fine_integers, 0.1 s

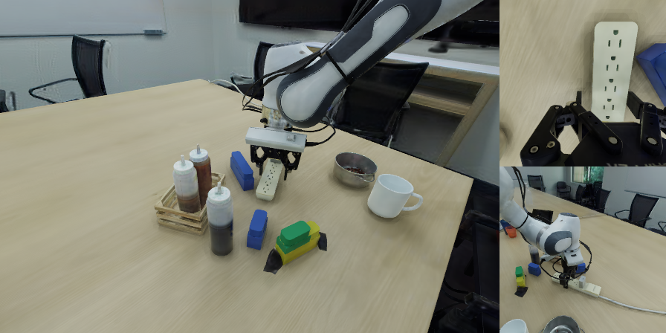R 675 65 21, -2 0 -100, 93 37 -2, 69. Camera 410 535 420, 49 -66 -57, -78 -62 4
67454,6488,2100,-17503,-25939,218,6936

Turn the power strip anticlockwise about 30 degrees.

67979,6544,1780,-17555,-26101,5,7002
